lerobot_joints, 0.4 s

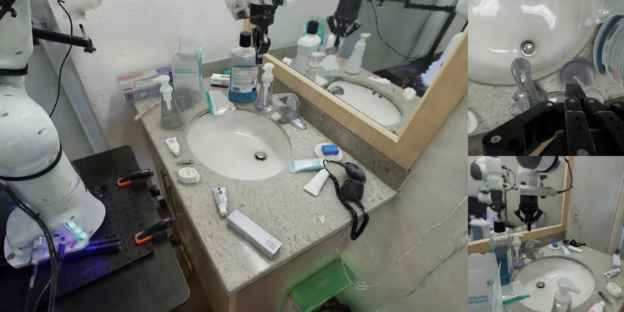R joints 21 22 -9 -93 3 116 29, 653 155 221, 2 0 -100, 32 95 0, 3. Camera 164 -511 570, 38 61 -69, 87 -50 3
{"j1.pos": 21.1, "j2.pos": 22.4, "j3.pos": -8.8, "j4.pos": -92.6, "j5.pos": 2.5, "j6.pos": 115.6, "j7.pos": 29.0, "grip.pos": 3}

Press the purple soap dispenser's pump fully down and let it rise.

{"j1.pos": 19.9, "j2.pos": 37.9, "j3.pos": -8.6, "j4.pos": -67.6, "j5.pos": 4.6, "j6.pos": 105.3, "j7.pos": 31.2, "grip.pos": 0}
